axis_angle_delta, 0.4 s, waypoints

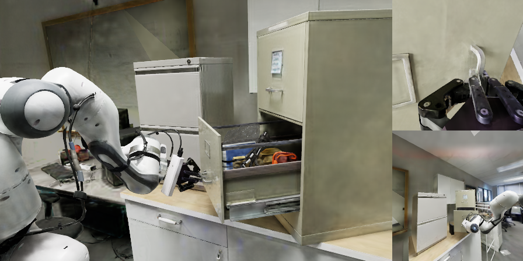R 583 -67 218, 75 -51 -42, -35 25 -91, 13. Camera -198 -579 634, 80 55 -23, 55 -83 -6

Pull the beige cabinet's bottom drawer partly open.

position: -3.9 4.5 0.3; rotation: -0.23 -0.06 0.97 2.7; gripper: 0.4
